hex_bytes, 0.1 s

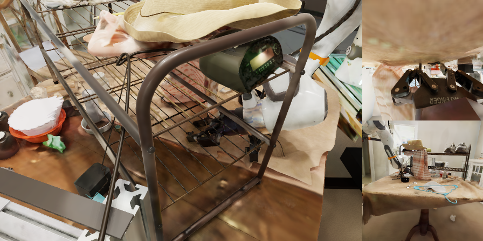R 37 472 511, -82 50 28, -32 0 -95, 59. Camera 496, 0 64 77, 100 0 0

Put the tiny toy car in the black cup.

7FE7FC7F88008008004BA
